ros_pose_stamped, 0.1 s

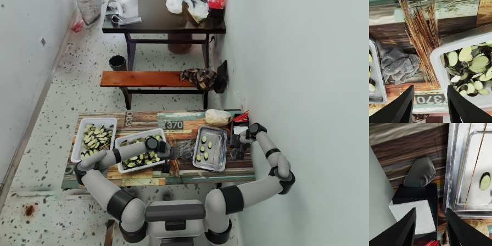R 406 -363 184, 8 -2 -100, 25 97 0, 35. L 362 42 190, 18 -2 -98, 11 99 0, 38. Camera -85 -16 1310, 51 -3 -86, -5 -100 1
right_pose: {position: {x: 0.4059, y: -0.3635, z: 0.1844}, orientation: {x: 0.124, y: 0.991, z: -0.003, w: 0.043}}
right_gripper: {position: 0.0347}
left_pose: {position: {x: 0.3620, y: 0.0424, z: 0.1896}, orientation: {x: 0.056, y: 0.994, z: -0.006, w: 0.091}}
left_gripper: {position: 0.0379}

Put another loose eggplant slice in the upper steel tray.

finished: true
